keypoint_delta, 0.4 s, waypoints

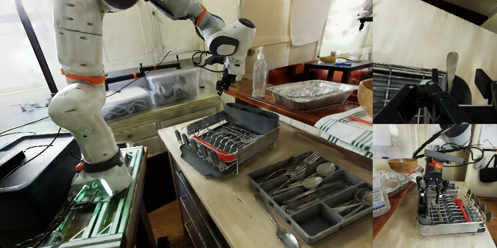R 160 271 920, -19 86 48, 73 -20 65, 48. Camera 507, -5 43 90, 99 11 0

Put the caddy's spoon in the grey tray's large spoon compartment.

R491543526502500502502499501
